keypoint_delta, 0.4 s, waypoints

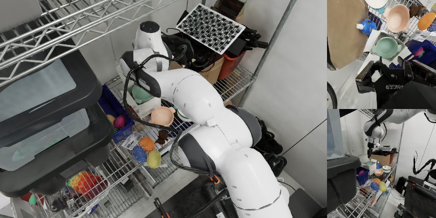R -95 870 709, -15 98 12, -40 5 -92, 60. Camera 1098, 1 85 53, 100 -1 0

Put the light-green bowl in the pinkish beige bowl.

R502569505499499499499499499
